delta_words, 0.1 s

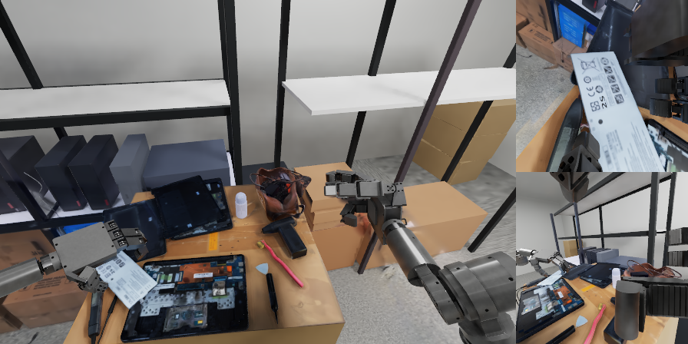R 178 382 450, -96 -1 29, -22 -64 -73, 124, tips -61 -28 152, -102 -168 146, -78 -190 142, -6 -90 64. L -384 598 395, -11 99 2, 35 2 93, 88, tips -59 65 140, -77 162 130, -58 192 129, -11 105 33. Base. Camera 646, 0 58 81, 100 0 0

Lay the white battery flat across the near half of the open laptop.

R right 0 tipaway 0 open 1t500500500i500500500m500499500r500500500 L right 2 down 3 tipaway 0 open 4t500500500i500500500m500500500r500500500 B500500500
